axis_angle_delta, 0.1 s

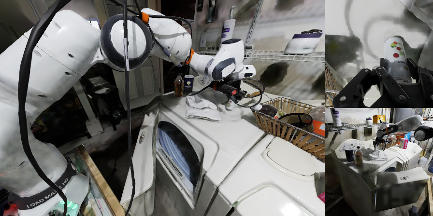R 822 -307 76, 40 -17 -90, 40 91 1, 41. Camera 117 -384 389, 62 58 -52, 67 -74 -4

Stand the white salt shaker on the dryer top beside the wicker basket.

position: 0.0 0.1 -0.1; rotation: -0.92 0.14 0.36 0.2; gripper: 0.1
